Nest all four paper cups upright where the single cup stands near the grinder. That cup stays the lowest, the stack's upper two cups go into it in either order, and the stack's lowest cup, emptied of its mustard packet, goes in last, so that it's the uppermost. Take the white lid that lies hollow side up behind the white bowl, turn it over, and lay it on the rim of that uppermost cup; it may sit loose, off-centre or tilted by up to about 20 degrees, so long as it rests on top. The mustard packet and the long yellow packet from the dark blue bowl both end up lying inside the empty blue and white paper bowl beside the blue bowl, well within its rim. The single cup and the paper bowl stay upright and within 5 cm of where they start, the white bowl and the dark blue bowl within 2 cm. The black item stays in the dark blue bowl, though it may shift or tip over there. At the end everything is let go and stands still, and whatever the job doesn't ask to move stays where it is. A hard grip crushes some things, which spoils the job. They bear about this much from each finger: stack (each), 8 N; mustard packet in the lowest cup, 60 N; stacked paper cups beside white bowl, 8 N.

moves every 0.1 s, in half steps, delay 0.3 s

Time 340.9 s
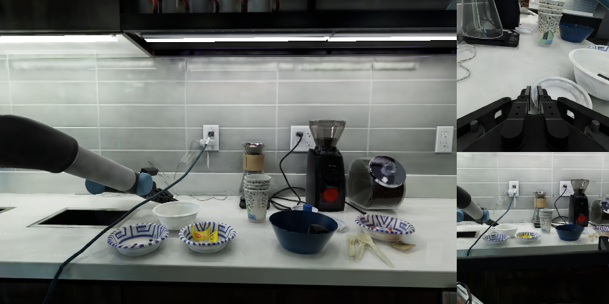C506 R451577490590537476479488403009

R495480517
R496464521
R490448520
R483446515
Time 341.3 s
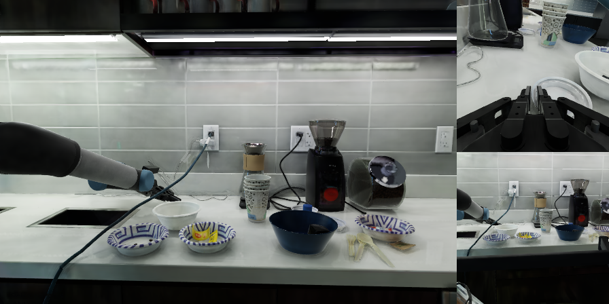C506 R451576494590537476479488403009

R483464507
R491478506
R494490503
R494490503
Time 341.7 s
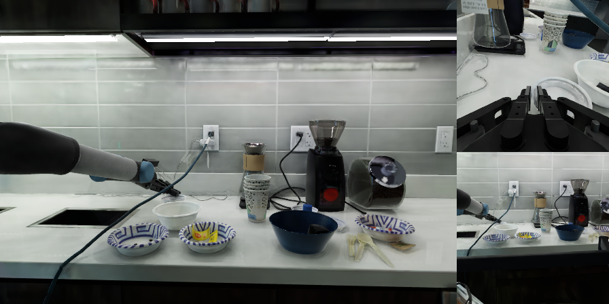C506 R450569496590537476479487403009

R494490503
R496490503
R496492503
R498494502
R498496500
hold
